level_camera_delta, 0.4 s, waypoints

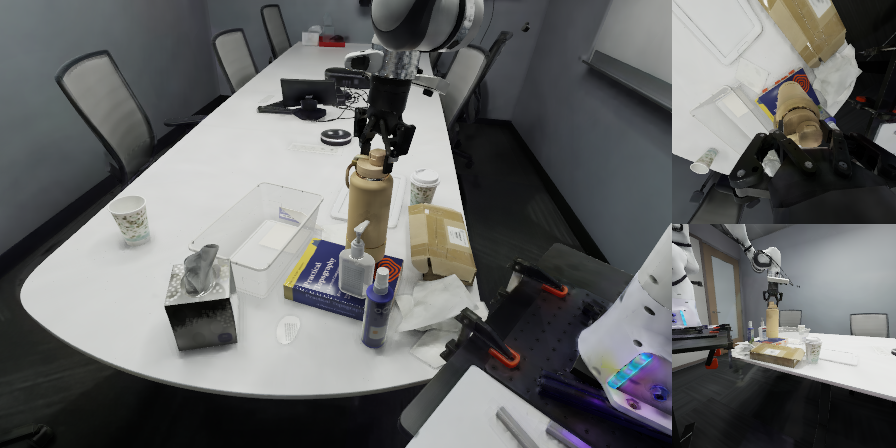R 92 334 683, -8 99 -8, 61 -2 -79, 65. Camera 641, 2 58 81, 100 -3 0

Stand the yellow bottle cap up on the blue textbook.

R523529481501503500459
